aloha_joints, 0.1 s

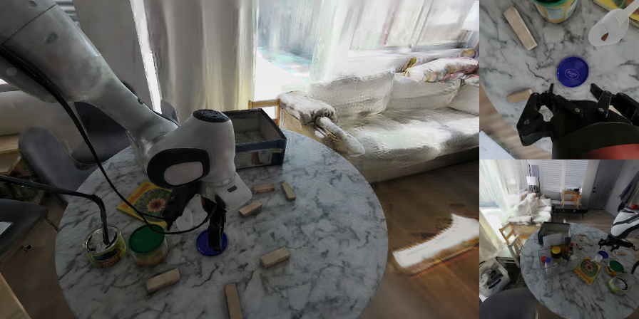R joints -14 27 -10 -121 6 148 30, 520 -242 38, -2 -1 -100, 86 51 -2, 89. Camera 219 -513 566, 67 47 -57, 57 -82 1
[-0.248, 0.469, -0.176, -2.119, 0.108, 2.575, 0.532, 1.00]

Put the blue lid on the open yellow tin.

[-0.259, 0.486, -0.166, -2.104, 0.126, 2.590, 0.524, 1.00]
